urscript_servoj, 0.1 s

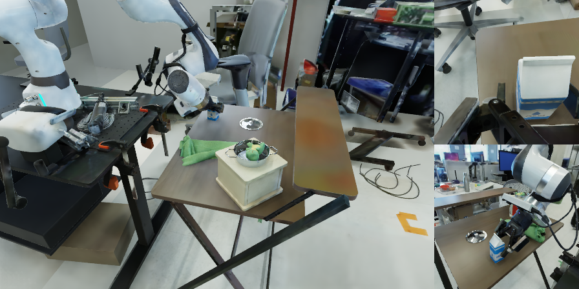R joints -14 48 29 -118 71 151 32, 522 268 47, 4 76 -64, 100 -6 -1, 63. Camera 865 -683 574, -26 77 -58, 95 32 0
servoj([-0.2433, 0.8298, 0.5018, -2.0519, 1.2437, 2.6402, 0.5519])
rq_move(75)

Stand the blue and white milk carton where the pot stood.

servoj([-0.2425, 0.8184, 0.5017, -2.0563, 1.2420, 2.6366, 0.5596])
rq_move(25)
